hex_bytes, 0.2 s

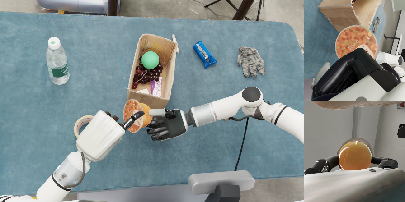R 84 690 294, -82 -57 0, -57 82 1, 59, tips -5 91 125, -20 137 149, -16 82 75, -38 83 72, -49 78 67. L 44 654 245, 69 58 43, 48 -81 33, 95, tips 10 69 137, 33 154 146, 25 75 72, 42 70 77, 58 68 66. Camera 880, 14 89 44, 99 -15 0

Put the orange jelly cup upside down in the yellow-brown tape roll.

8108197E0820867832E138008008008008008008008008008008008008008008007EC7F982F7E87F2816029800800800800800800800800800800800800800800800
